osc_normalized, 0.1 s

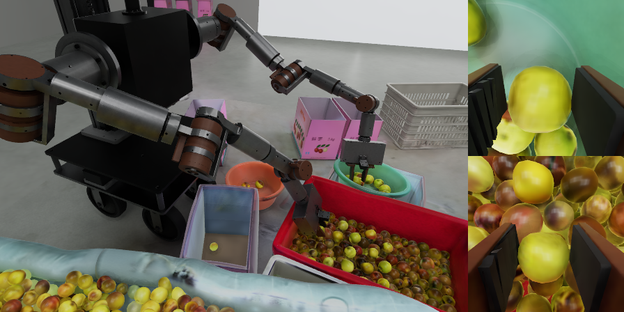R 726 -5 206, 51 17 -84, 8 -99 -14, 32. L 804 259 261, 9 -34 -93, -95 -32 2, 37. Base. Camera 741 -725 952, -35 75 -56, 90 43 0

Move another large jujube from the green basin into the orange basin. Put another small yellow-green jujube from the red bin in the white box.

[0.000, 0.007, 0.039, 0.004, 0.001, 0.001, 0.28, -0.008, 0.010, 0.024, 0.001, 0.006, -0.001, 0.15, 0.000, 0.000, 0.000]
